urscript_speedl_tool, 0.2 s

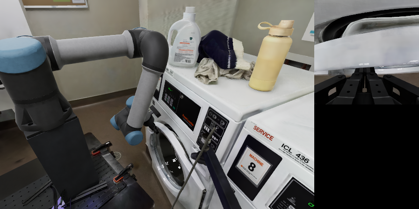R -4 686 768, 41 89 21, 45 0 -89, 1. Camera 314, 0 53 84, 100 0 0

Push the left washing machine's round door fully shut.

speedl(in_tool([0.016, -0.002, 0.008, 0.00, 0.03, 0.00]), a=5)
rq_move(255)
